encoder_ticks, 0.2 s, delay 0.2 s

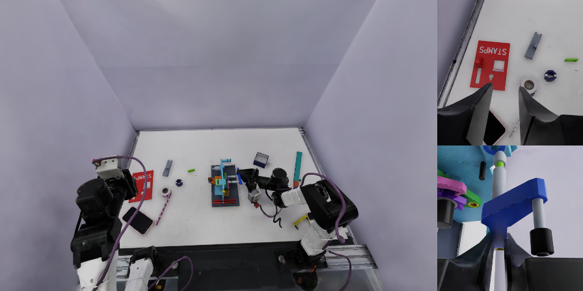R joints 16 104 30 65 -59 -83, 347 -72 140, 25 97 -6, 25 0 97, 13. L joints 12 41 61 -43 2 1, 237 355 319, 91 18 -38, 19 -98 0, 32. Camera -55 41 878, 62 -2 -79, -4 -100 0
2227,3231,2393,2791,1372,1105,13,2186,2513,2741,1564,2069,2054,32

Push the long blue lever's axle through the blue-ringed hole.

2229,3232,2390,2787,1369,1104,0,2187,2516,2739,1578,2060,2050,33
